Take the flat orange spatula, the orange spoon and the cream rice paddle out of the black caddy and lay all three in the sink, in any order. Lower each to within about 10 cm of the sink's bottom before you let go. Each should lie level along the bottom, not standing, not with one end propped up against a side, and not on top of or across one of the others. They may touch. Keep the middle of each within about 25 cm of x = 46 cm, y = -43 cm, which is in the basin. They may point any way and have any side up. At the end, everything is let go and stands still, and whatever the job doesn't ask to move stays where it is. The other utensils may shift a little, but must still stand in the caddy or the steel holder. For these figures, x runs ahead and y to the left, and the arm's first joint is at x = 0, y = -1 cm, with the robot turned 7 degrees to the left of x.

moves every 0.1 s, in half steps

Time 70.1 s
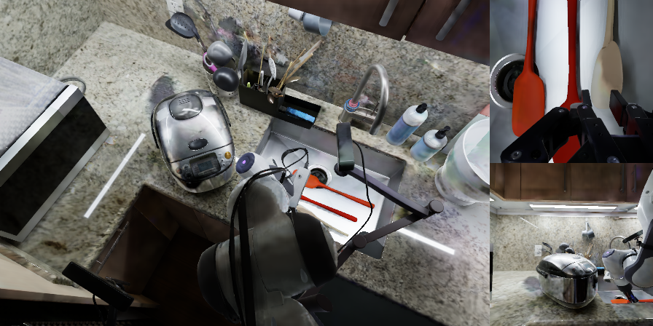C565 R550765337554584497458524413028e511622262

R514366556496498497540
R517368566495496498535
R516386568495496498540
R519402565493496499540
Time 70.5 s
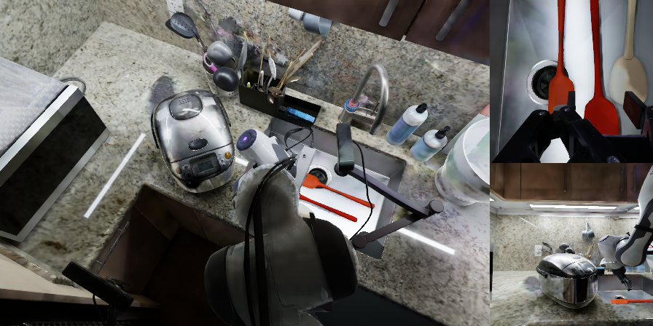C565 R551746347554584498457525413056e514614258

R515438544493496499532
R507468526493498499523
R500492509492498502513
R497500504492498502500
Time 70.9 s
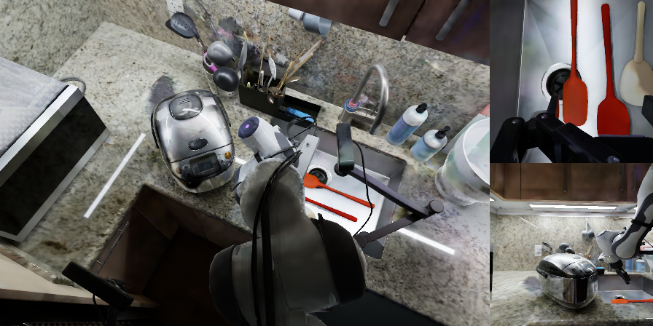C565 R553740351555584498458526413084e516612258

R499502503492498502500
R499500503492498502500
R500500504494498501500
R500500504
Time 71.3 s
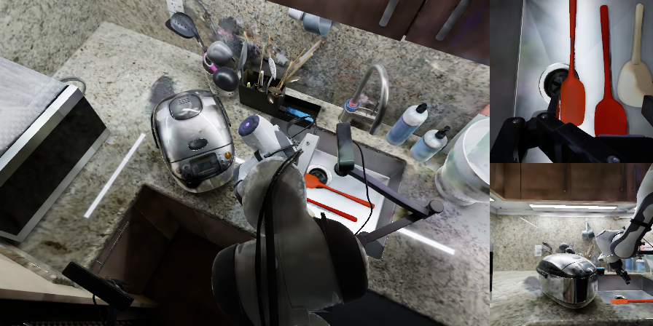C565 R553740351554584496459523412084e517613258

R499502503
R498504501
R498504501
R498504501
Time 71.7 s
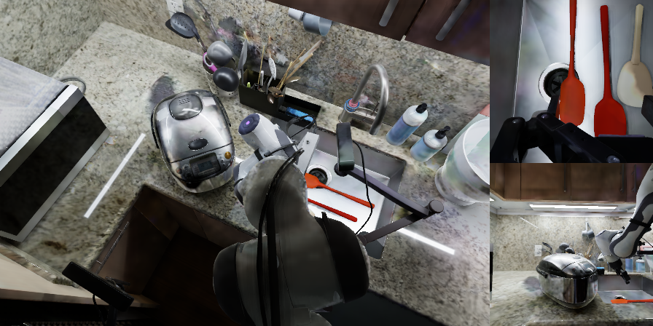C565 R553740351554584496459522412084e517613258

R500504500
hold
hold
hold
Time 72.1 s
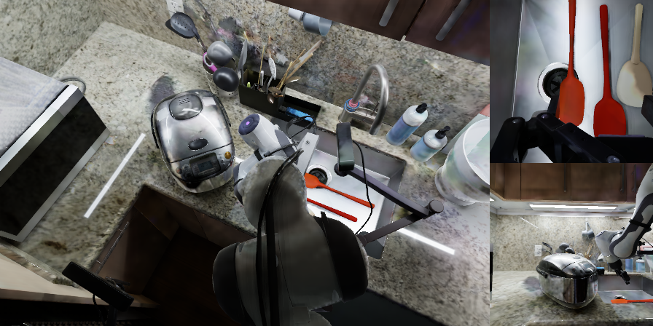C565 R553740351554584495459522412084e517613259

hold
hold
hold
hold
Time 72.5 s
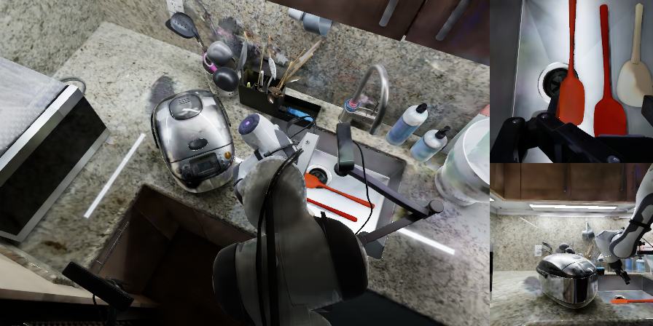C565 R553740351554584495459522412084e517613259

hold
hold
hold
hold
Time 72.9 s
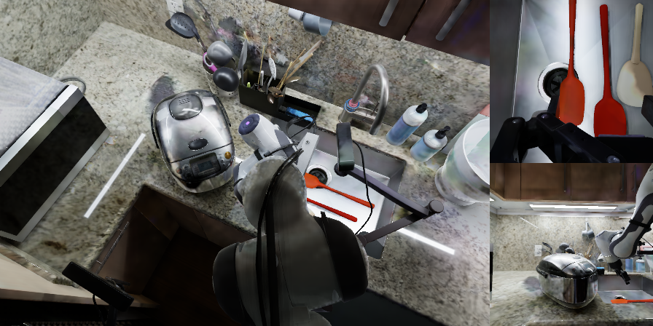C565 R553740351554584495459522412084e517613259

hold
hold
hold
hold
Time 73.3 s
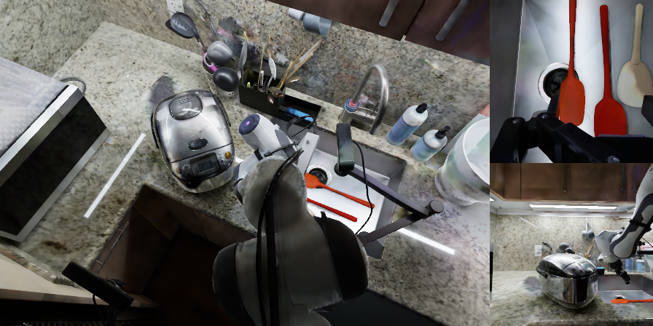C565 R553740351554584495459522412084e517613259

done
